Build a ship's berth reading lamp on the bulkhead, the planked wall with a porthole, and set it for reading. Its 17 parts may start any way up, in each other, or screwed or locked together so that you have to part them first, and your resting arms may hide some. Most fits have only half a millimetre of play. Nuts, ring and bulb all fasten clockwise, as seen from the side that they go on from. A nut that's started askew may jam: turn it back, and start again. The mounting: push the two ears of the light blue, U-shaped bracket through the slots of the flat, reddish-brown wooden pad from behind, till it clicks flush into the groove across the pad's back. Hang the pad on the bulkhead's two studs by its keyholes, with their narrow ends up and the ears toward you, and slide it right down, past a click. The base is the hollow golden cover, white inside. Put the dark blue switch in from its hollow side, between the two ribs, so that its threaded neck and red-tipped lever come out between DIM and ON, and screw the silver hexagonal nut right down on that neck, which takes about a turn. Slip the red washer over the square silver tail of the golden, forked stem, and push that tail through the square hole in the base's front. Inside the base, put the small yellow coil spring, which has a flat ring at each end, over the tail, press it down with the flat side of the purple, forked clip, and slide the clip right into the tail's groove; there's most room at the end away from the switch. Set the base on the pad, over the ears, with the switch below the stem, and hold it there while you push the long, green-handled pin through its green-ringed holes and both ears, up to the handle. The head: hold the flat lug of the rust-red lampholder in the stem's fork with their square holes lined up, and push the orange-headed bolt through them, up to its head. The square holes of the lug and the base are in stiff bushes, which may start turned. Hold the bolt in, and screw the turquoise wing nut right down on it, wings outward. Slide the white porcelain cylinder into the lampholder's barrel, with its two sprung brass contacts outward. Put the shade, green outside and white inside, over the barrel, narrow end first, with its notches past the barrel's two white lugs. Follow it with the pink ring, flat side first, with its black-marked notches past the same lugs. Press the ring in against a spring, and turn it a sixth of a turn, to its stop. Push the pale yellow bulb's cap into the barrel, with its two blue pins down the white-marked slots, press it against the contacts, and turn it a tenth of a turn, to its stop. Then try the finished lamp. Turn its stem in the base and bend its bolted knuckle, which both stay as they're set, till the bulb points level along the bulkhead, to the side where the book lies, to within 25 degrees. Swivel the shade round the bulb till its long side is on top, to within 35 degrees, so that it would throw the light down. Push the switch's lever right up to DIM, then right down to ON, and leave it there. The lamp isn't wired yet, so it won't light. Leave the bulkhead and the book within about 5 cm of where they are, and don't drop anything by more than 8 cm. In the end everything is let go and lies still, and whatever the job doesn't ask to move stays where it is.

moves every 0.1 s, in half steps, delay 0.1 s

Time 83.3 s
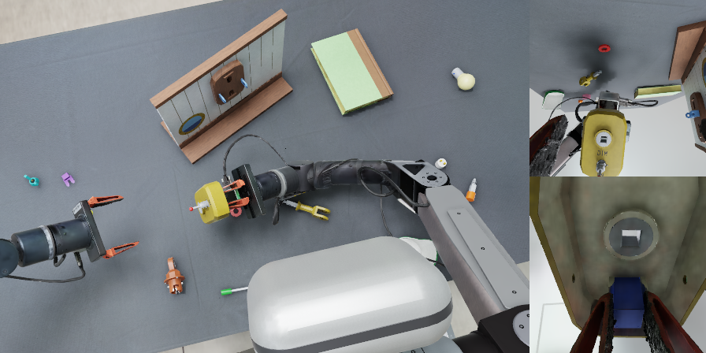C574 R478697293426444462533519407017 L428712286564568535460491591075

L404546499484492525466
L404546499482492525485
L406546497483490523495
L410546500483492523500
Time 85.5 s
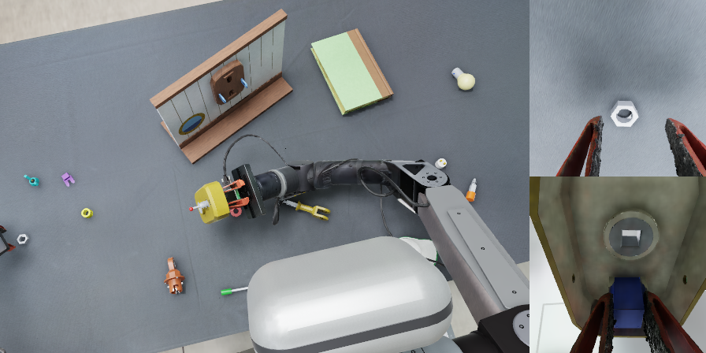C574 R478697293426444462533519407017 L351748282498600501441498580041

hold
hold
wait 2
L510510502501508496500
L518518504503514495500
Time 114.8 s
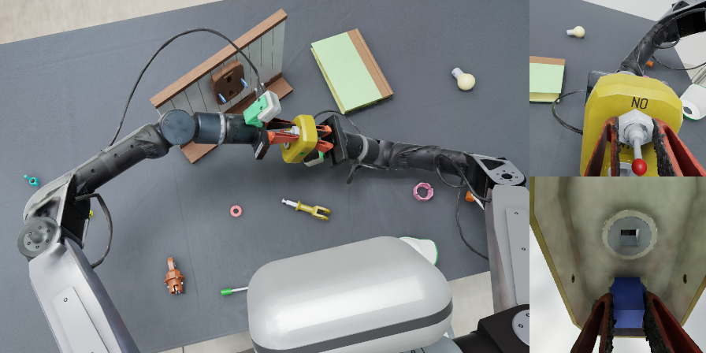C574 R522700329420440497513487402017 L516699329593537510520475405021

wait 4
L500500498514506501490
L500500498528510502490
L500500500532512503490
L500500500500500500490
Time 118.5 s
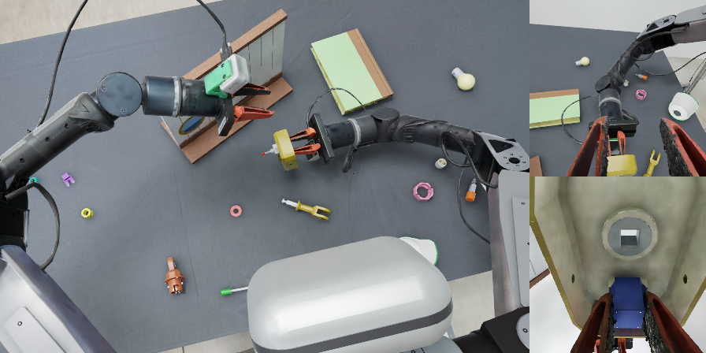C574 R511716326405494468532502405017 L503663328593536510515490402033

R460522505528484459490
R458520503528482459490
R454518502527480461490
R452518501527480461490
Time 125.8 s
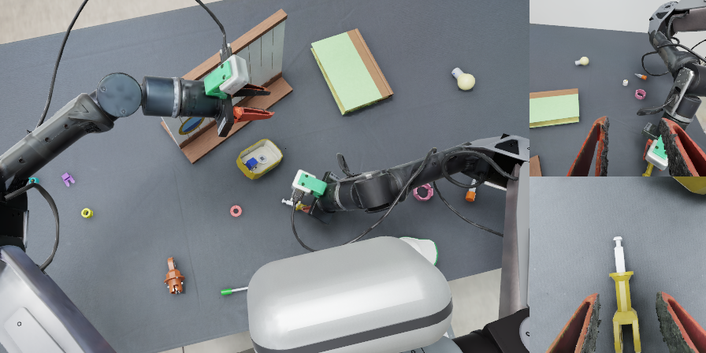C574 R527741301455588515537504593035 L503663327593536510515490402033

R518516486
R506502499
hold
hold
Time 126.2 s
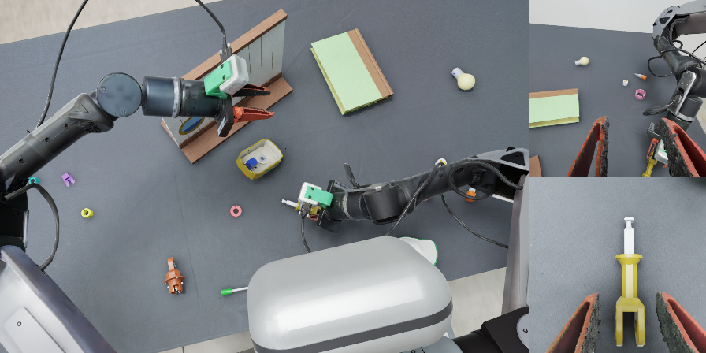C574 R530744298453587515532500595035 L503663327593536510515490402033

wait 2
R494516507498500498500
R489532512
R490526508
R486524497
R486526499
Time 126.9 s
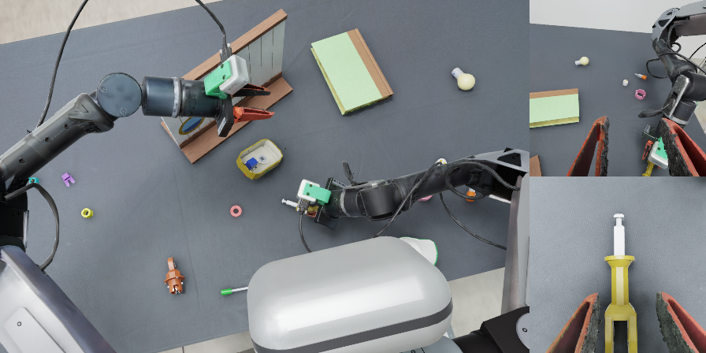C574 R529747300455588516533501594035 L503663327593536510515490402033

R485528501
R491518496
R490514498
R490514500
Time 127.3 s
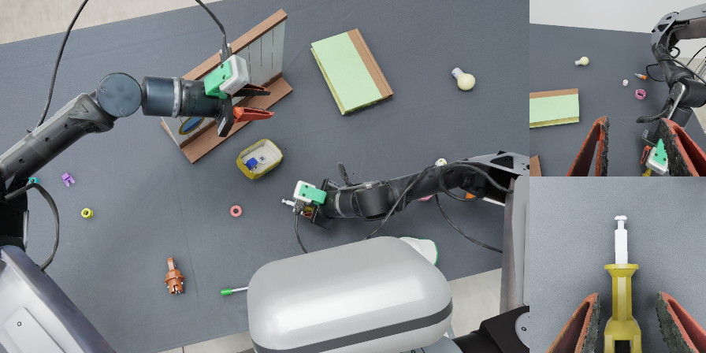C574 R527751301455588515533501594035 L503663327593536510515490402033

R490516500
R488516497
R490518498
R490514498
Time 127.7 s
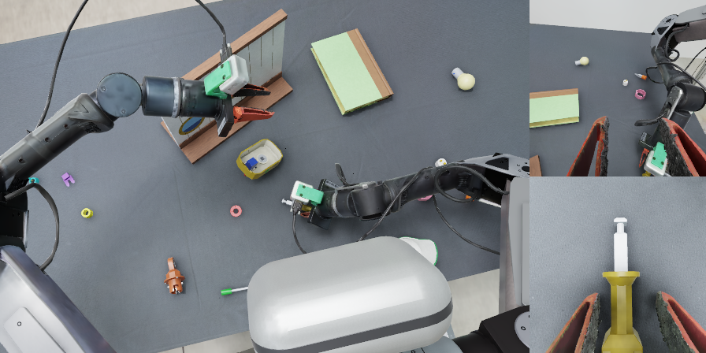C574 R526754301455588515533501594035 L503663327593536510515490402033

R495508497
R495504497
R497504497
R497504497
R497502497
hold
R498502500498500498465
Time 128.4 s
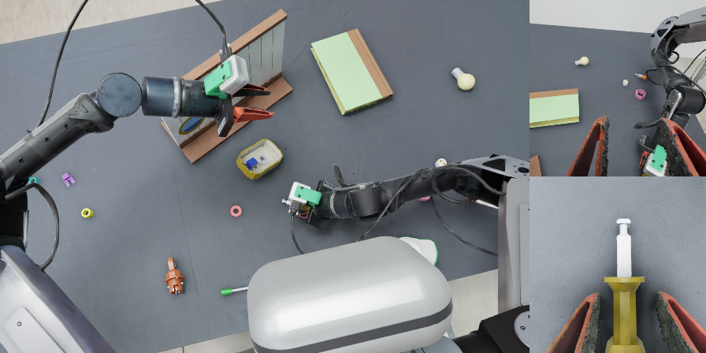C574 R525755301455588515533501594035 L503663327593536510515490402033

R500502500498500498465
R498500500500500500479
R500500500500500500488
R502500500500500500488
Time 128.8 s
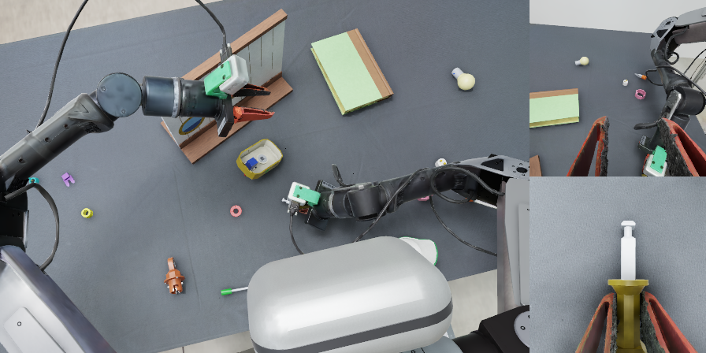C574 R525755301455588515533501594013 L503663327593536510515490402033

R502500500500500500488
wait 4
L491544488503510513512
L481590473508520527512
L477610468509524531506
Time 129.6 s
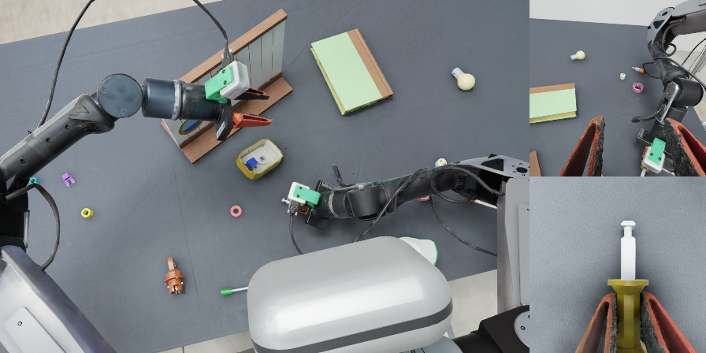C574 R525755301455588515533501594013 L501671324589545505509493401044

L477606466509526531500
L479602466510524529500
L481602467510524529500
L479604466509526531500
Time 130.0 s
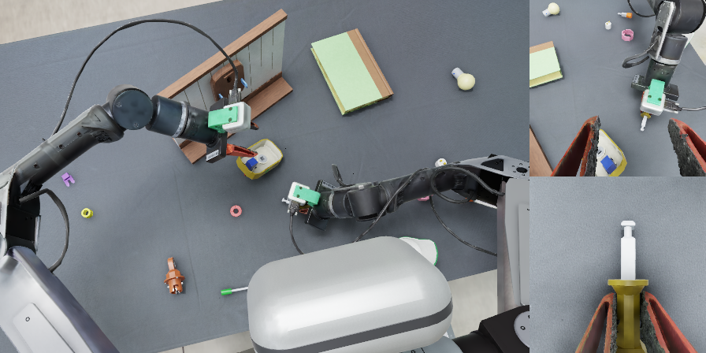C574 R525755301455588515533501594013 L495690319579561496495500400045

L481602465509528531500
L484602463512528529500
L484602463510526529500
L482602463509526531500
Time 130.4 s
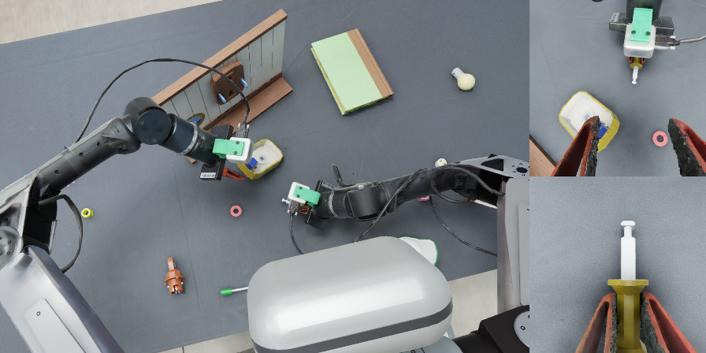C574 R525755301455588515533501594013 L489711313561578489477504403045

L484602463509526531500
L484602462510526529500
L484604462508526528500
L482604461508526528500
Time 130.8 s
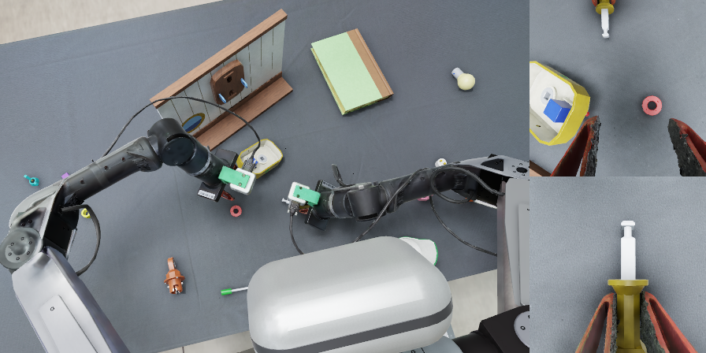C574 R525755301455588515533501594013 L482734306536592487458503409045

L486602462510528529500
L498562473505518515500
L509522486499508504500
L506500499
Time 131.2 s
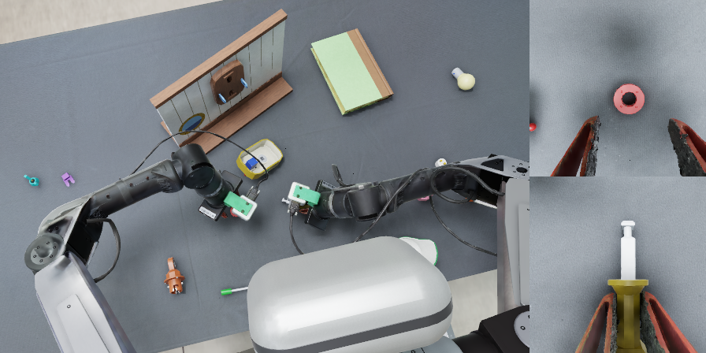C574 R525755301455588515533501594013 L480749300522597486448500415045

L505496505
L505496505
L503496505
L503496505
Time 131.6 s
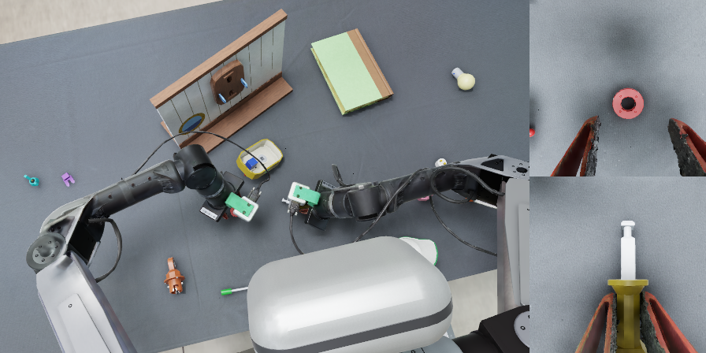C574 R525755301455588515533501594014 L481748300522597486447500415045

L502498502
hold
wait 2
L499512504500498498500
L499522504
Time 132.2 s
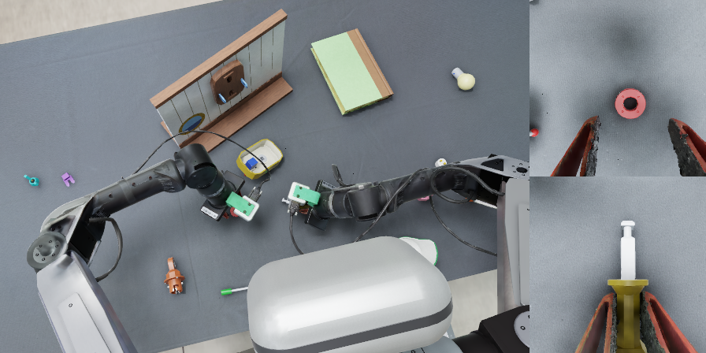C574 R525755301455588515533501594014 L481748300522597487446500416045

L500524502500496498500
L500520498
L501518496
L503518497
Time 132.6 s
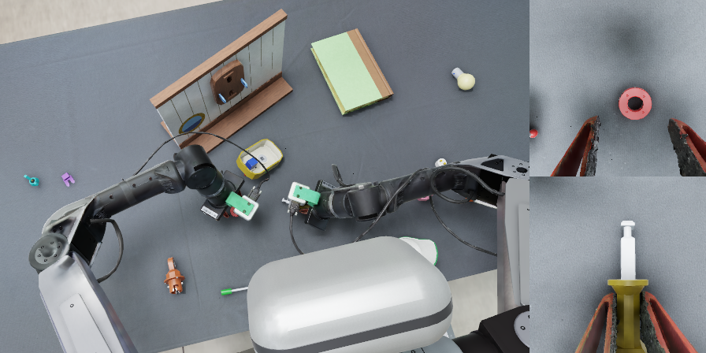C574 R525755301455588515533501594014 L481751301523597488447502415045

L505520495
L506522493
L506522493
L503514495
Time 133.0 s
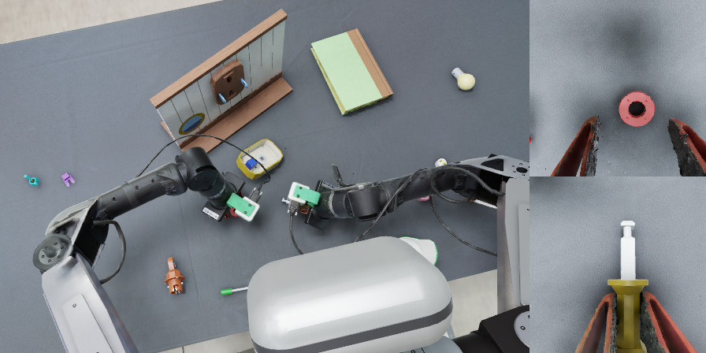C574 R525755301455588515533501594014 L481753301523597488447502415045

L503508497
L502506498
L502506498
L501506496
L501506496
L500504498
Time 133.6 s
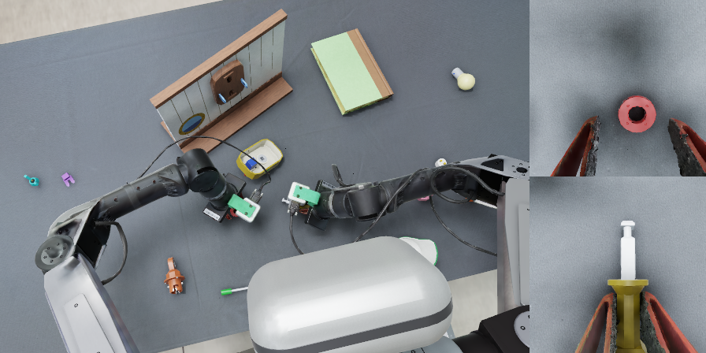C574 R525755301455588515533501594014 L482754300523597488447501415045

hold
L500504500
L500506498
L500506498
L502506498
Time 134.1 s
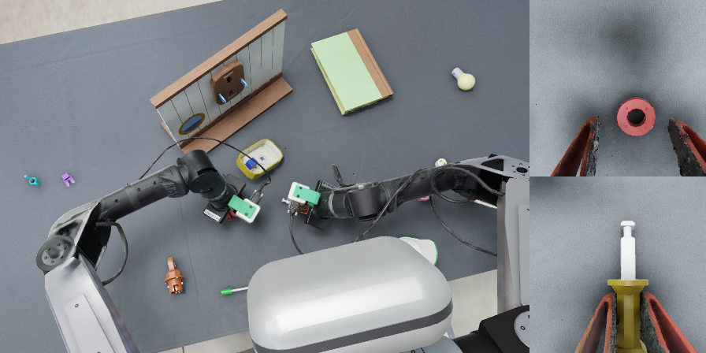C574 R525755301455588515533501594014 L482755300523597487448501415045

L502506500
L502506498
L502508498
L502508498
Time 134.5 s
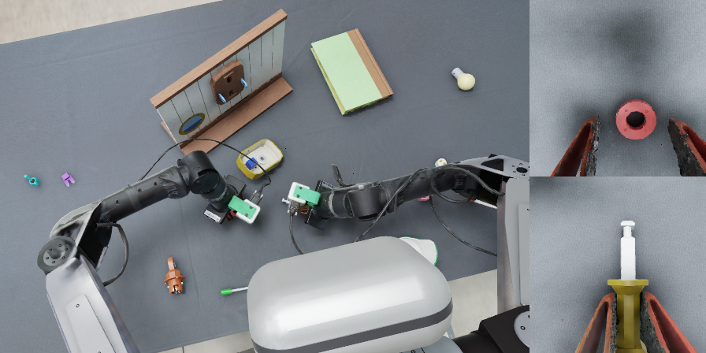C574 R525755301455588515533501594014 L482756300523597488448501415045

L504504499
hold
L500500500
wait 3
L500500500500500500464
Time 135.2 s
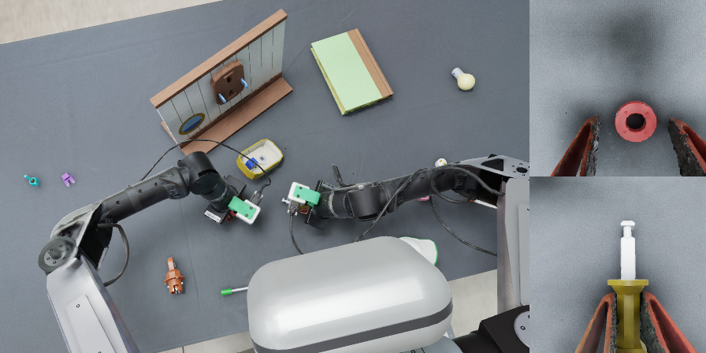C574 R525755301455588515533501594014 L482757300523597488448501415045

L500500500500500500464
L500500500500500500478
L500500500500500500483
L500500500500500500483
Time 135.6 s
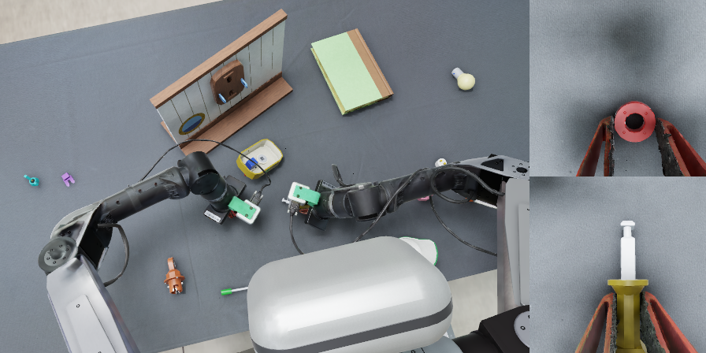C574 R525755301455588515533501594014 L482757300523597487448501415027

L500500500500500500483
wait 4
L498454502498498500490
R498500502 L496406501498496498490
R495454505503502503490 L493378515500492492490
R492408508506502508490 L486374524501486488490
R464382514519500527490 L484380525499482487490
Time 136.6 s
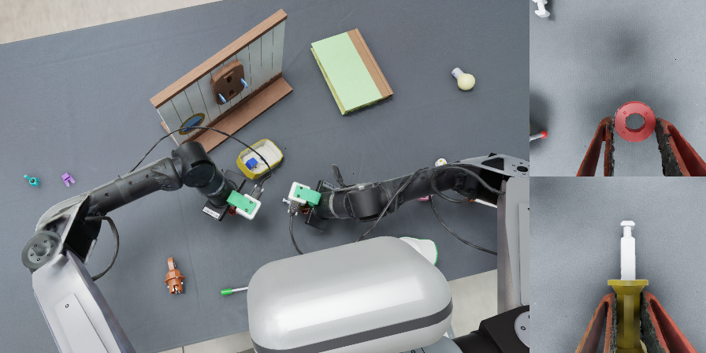C574 R524751300454587515533501594014 L483742300528595485451501413027

R447384525530502542490 L487380522497484487490
R441394515528502547490 L487380522497482487490
R443402506525500545490 L486380524499482487490
R443404506527500545490 L487380522499482487490
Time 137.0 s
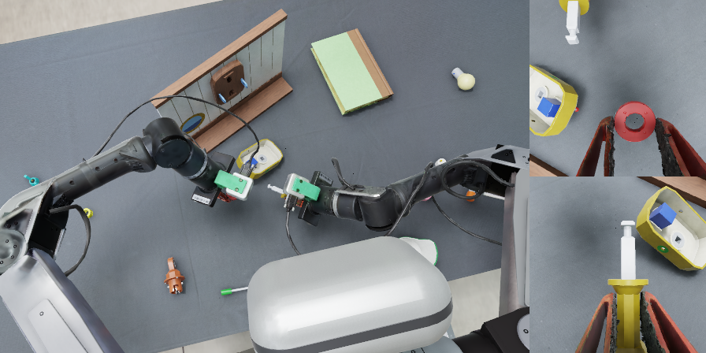C574 R514729303432567530536494593014 L482719303540591485461502408027

R441402507527502545490 L489380520497482485490
R441404507527502545490 L491380521497482485490
R438404504527500545490 L489380520499482487490
R438406502525500545490 L489380520497482487490
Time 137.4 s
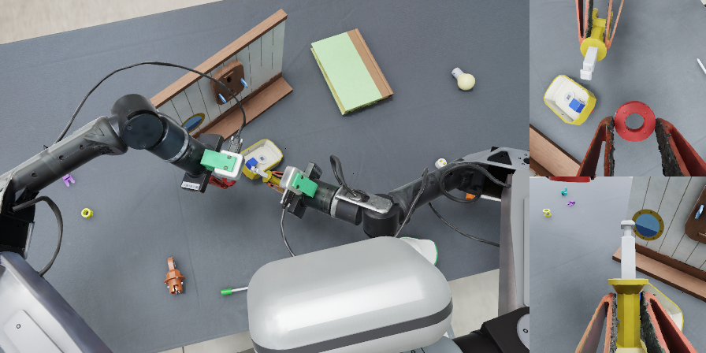C574 R502706308416530544542487590014 L482694305552584487472502404027

R438406502525500545490 L489380520497484485490
R438404504527500545490 L489382520497482485490
R436402504527500545490 L488382518497482487490
R457442498517500526490 L490426510499490494490
